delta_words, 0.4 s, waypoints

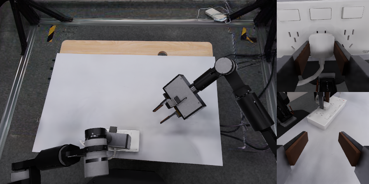R 31 753 184, -70 59 -40, -50 0 87, 47. L -149 813 85, 1 100 1, 99 0 -10, 33. Camera 857, -7 93 35, 100 7 0

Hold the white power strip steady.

R open 1 L right 0 tipaway 0 open 26
